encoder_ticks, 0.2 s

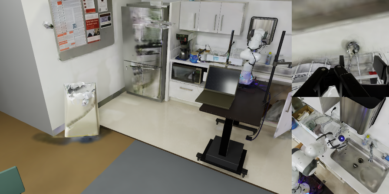R joints -11 29 14 -110 25 142 -96, 647 76 109, 8 35 -93, -97 23 0, 52. Camera -3036 -241 1180, 76 45 -46, 51 -86 0
1919,2379,2205,795,2330,3661,951,52

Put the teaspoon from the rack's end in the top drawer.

1922,2394,2207,820,2326,3647,937,52
